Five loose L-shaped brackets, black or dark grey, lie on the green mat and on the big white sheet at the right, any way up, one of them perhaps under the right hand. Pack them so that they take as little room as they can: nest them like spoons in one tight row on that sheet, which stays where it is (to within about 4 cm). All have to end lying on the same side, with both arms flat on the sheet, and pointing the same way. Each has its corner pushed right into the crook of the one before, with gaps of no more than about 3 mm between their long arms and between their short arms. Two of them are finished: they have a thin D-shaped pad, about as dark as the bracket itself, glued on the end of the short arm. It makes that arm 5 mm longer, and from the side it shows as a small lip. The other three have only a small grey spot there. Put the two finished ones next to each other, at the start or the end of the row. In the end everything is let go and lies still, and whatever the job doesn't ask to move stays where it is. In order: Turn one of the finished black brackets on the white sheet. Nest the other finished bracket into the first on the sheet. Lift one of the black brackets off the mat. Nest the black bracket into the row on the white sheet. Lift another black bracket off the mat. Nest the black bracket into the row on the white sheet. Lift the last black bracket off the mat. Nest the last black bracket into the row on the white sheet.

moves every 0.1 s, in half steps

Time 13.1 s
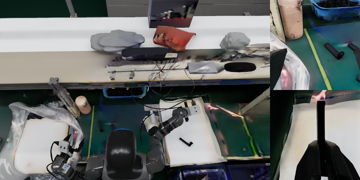C559 R595742354570561537518535408006e533729315 L422740315532526591595493469082e442748255

R484570409489584544494e442458532
R451580408477578545494e439454528
R425578416467566544494e442454521
R407568425462552541494e444456514
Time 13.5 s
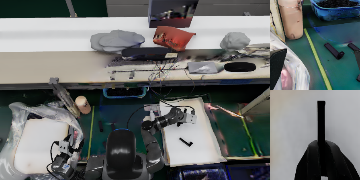C559 R585754340558582498467522408006e523721320 L422740315532526591595493469082e442748255

R410550436462540533494e452462508
R421530452467526523494e461470503
R450516469477514513494e474482501
R475506485486504505494e487492499
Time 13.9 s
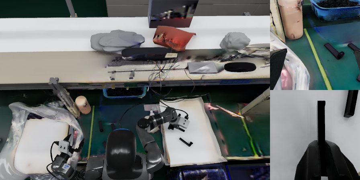C559 R573760332543587476450501414006e516716321 L422740315532526591595493469082e442748255

R493500500
R497498507
R497496509502494499494
R498496508
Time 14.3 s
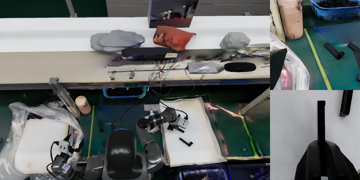C559 R573760331543587474449499414006e516715321 L422740315532526591595493469082e442748255

R498496508
R500496507
R500496507
R500496507
